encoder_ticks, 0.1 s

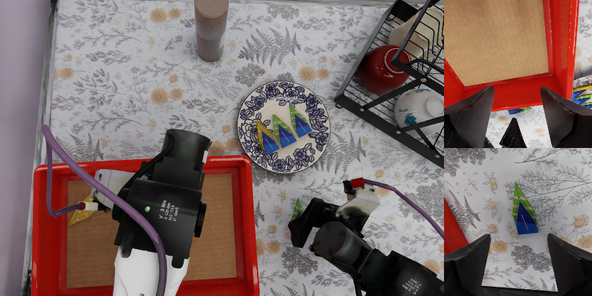R joints 55 97 64 -35 15 68, 221 -7 59, 43 14 -89, -20 -95 -24, 73. L joints -11 91 84 -83 -11 -92, 269 253 157, 2 20 -98, 99 -15 -1, 58. Camera 294 213 723, 13 -5 -99, 2 -100 5
2674,3149,2774,1650,2224,2820,73,1922,3087,2998,1102,1921,1007,58

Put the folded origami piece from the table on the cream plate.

2735,3230,2856,1566,2338,2715,73,2108,3071,2972,1085,1837,896,59
